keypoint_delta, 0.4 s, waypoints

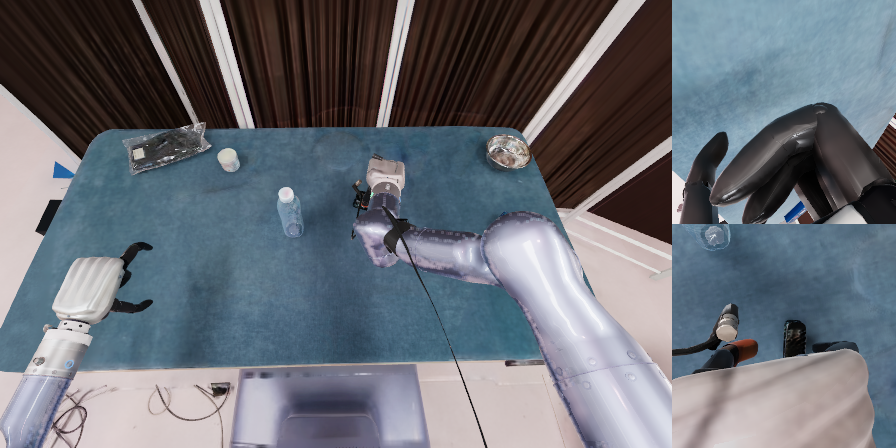R 90 629 434, -32 94 14, 26 -5 97, 57, tips 1 87 128, -8 134 150, -15 76 83, -32 81 78, -49 78 72. L -364 575 195, 43 80 41, 0 -46 89, 95, tips 10 70 139, 22 153 144, 24 81 83, 41 86 74, 58 82 68. Camera 725, 1 88 48, 100 -1 0

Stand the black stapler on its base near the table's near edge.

R532524502494501504504496516i500500500
